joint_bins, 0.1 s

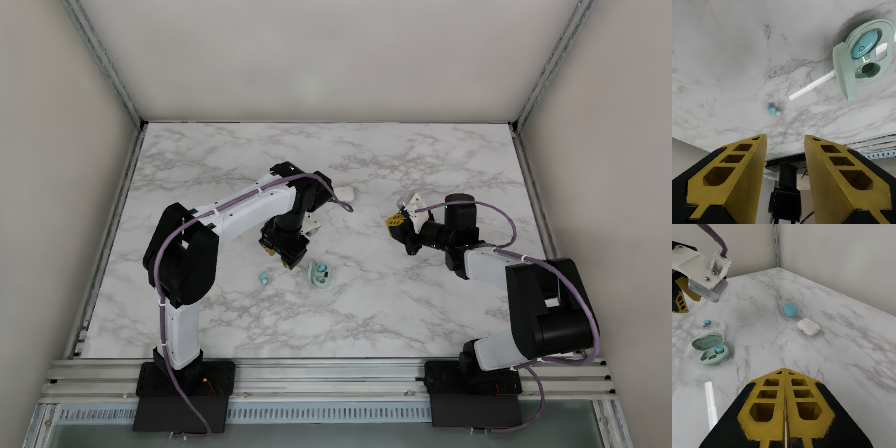R joints 10 85 30 21 -42 -24, 331 -138 110, 51 76 -41, 83 -56 -1, 0. L joints -40 113 90 -81 -5 -3, 246 115 95, -13 22 -97, -63 -77 -9, 37. Camera -164 1 956, 50 -1 -86, -1 -100 1

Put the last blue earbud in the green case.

128 128 128 128 128 128 0 131 125 125 130 131 118 101
